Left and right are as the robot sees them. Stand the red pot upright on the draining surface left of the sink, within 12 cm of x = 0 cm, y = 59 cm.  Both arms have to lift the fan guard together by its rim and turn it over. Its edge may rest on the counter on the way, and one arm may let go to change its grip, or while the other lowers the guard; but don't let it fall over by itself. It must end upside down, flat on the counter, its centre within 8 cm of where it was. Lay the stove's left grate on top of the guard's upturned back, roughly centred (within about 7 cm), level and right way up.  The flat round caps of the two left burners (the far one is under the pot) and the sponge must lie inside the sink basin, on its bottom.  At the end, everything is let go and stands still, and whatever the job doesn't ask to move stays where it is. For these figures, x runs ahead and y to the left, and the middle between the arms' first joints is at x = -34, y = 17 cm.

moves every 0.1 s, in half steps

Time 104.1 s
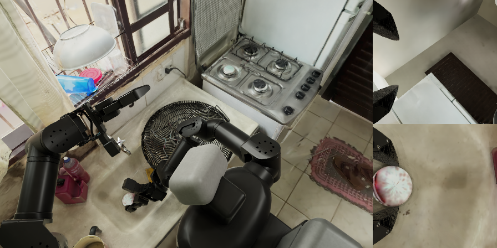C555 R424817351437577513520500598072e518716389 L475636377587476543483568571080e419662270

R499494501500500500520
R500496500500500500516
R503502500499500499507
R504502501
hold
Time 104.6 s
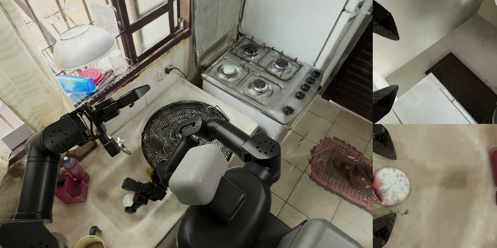C555 R424816351437576512519500598092e518715389 L475636377587476543483568571080e419662270

hold
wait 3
R503500497e500502500
R506494492499500499500e507504504
R510484484496498496500e516506510
R514472480494498494500e525508514
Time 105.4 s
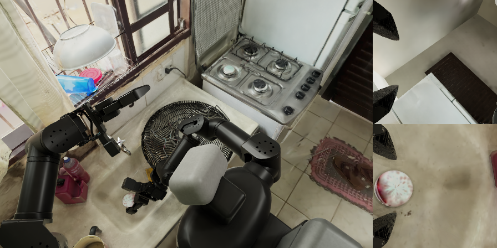C555 R426814349439578511518501598092e521716391 L475636377587476543483568571080e419662270

R514458480493498496500e532510518
R514444486493496499500e541512521
R514428500e548512526
R513416518501496501500e554512526
R513404538507496504500e558510527
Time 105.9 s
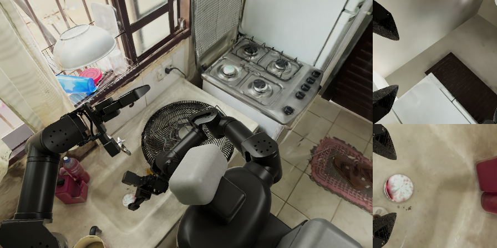C555 R431797350440580508514501599092e532718397 L475636377587476543483568571080e419662270

R513394564511498509500e565506528
R518388583517498511500e569502527
R527386606524500513500e573500526
R535384620531502511500e573498523
R542386627537504511500e569494519
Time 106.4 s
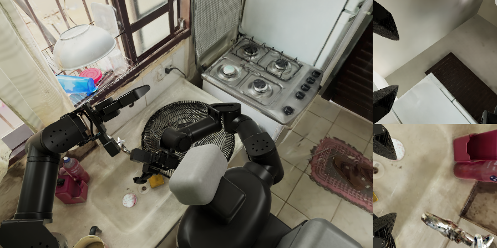C555 R439769376434571525513479597092e550718403 L475636377587476543483568571080e419662270

R546386629538506513500e569490516
R555394626541506510500e566488513
R556400616540508509500e558488510
R554412599535508507500e549488507
R549426581530508504500e541488504
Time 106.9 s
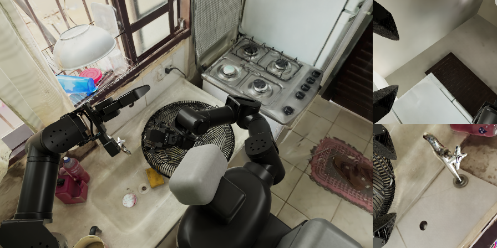C555 R452744406432553551521448583092e564715406 L475636377587476543483568571080e419662270

R538446558524506501500e528492503
R523468531513502501500e516496501
R508488511e508498500
hold
hold
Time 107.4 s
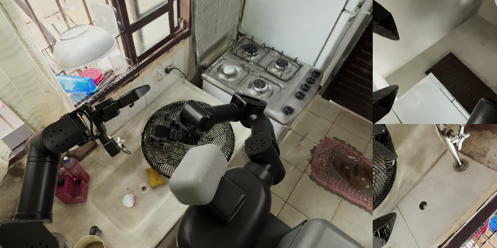C555 R457738412433548556523442578092e568713407 L475636377587476543483568571080e419662270

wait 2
R503506506500502497500e499498501
R508514523497506494500e500488506
R518522552496514490500e506472511
R532530584494522486500e511456514
R551532613492530483500e517444517
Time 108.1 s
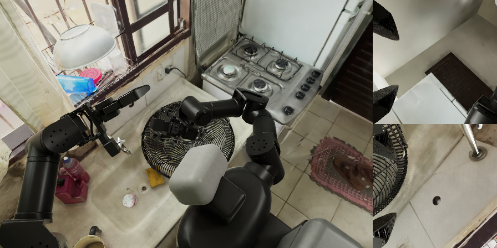C555 R462744424444556561527443578092e570707409 L475636377587476543483568571080e419662270

R575528643489540483500e525434514
R601518667489552486500e534430511
R633506684487562490500e542428506
R664494693486570497500e552430499
R693482694486578506500e561436493
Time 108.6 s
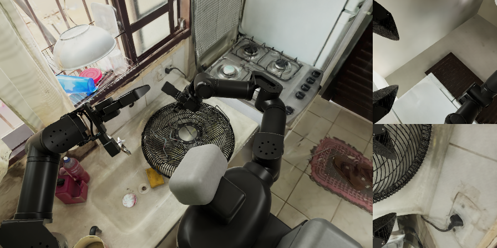C555 R494748467484569570560450563092e581690410 L475636377587476543483568571080e419662270

R720474682487584513500e565446486
R741472660486588520500e569458479
R754478631487590527500e569472473
R757488602490588533500e569484470
R749502568491582534500e564496468
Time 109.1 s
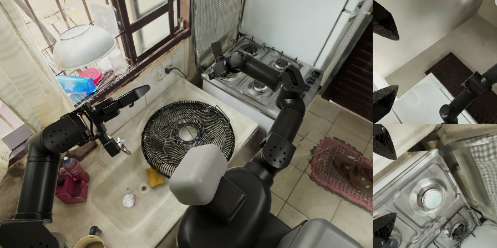C555 R555744501519578559597474504092e598682404 L475636377587476543483568571080e419662270

R730516542491576534500e555506470
R702528519493570533500e544512473
R671534502494560528500e537516477
R634538490494548523500e528518480
R596534489496534518500e518516487
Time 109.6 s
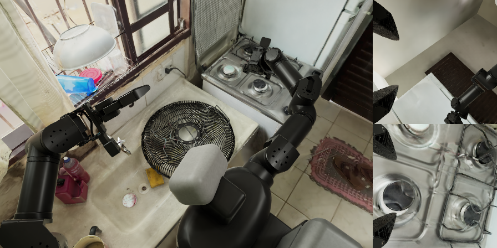C555 R600752503525587542589497454092e608685398 L475636377587476543483568571080e419662270

R552518493499520510500e511514492
R520506497500508506500e504508496
hold
hold
hold
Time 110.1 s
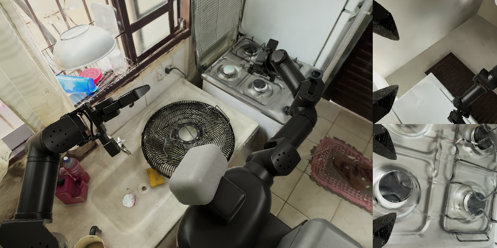C555 R604753502524588540586500448092e609687397 L475636377587476543483568571080e419662270

hold
R500524503e496500504
R500570506e489502508
R508584503e487504510
R513550496497500494500e492502506
R508514497
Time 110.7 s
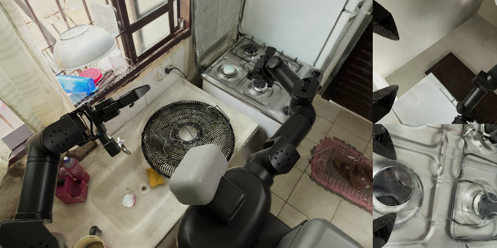C555 R605765504524588540586501448092e608687398 L475636377587476543483568571080e419662270

hold
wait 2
R500500500499500499494
R500500500500500500494
R500498500500500500488
R501498499500500500488
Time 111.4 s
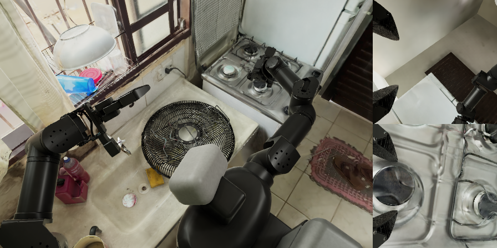C555 R605765503524588540586500448083e607687399 L475636377587476543483568571080e419662270

R499496501500500500488
R499498501500500500488
R499498501500500500488
R499500499500500500488
R499500499500500500488
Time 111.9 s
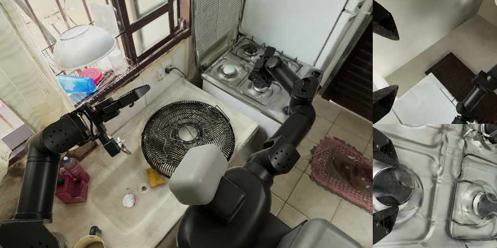C555 R605765503525588540586500448073e607687399 L475636377587476543483568571080e419662270

R500500500500500500494
R500484500500500500494e501498499
R500458500500500500494e503496497
R500448503501500501504e504496496
R499470504e501498499
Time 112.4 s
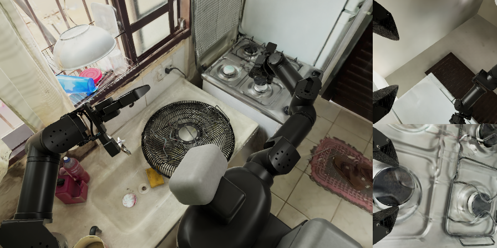C555 R604758503524588540586500449073e608686398 L475636377587476543483568571080e419662270

R503490503
hold
hold
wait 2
R480494503501496499500e496498504
R425482507500480497500e484490510
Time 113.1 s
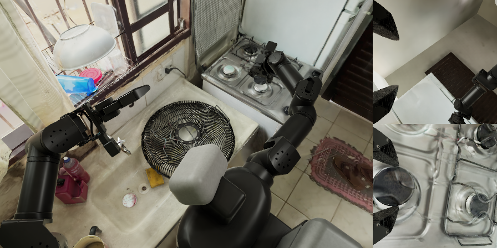C555 R602757504523588541587500451073e607686399 L475636377587476543483568571080e419662270

R346466504499458493500e467482521
R269454492499438490500e452476531
R213456461499420487500e436478535
R178466414499406484500e425486538
R301486433500442492500e453496521
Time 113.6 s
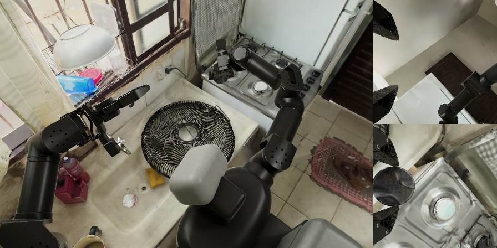C555 R540747494504587549599490510073e593681406 L475636377587476543483568571080e419662270

R301496399500438492500e448502521
R250502334501412484500e424510525
R292500362499430493500e435508522
R331504344500434494500e439518515
R318504286504414493500e425532515
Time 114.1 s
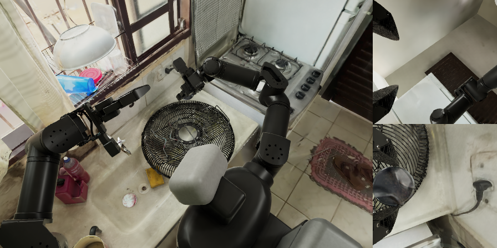C555 R492746459482587546573481565073e579684411 L475636377587476543483568571080e419662270

R348504321500432497500e438526511
R394498337501442501500e446532506
R393490299507430504500e439544501
R386484255504420510500e428552498
R431480309506438511500e446550494
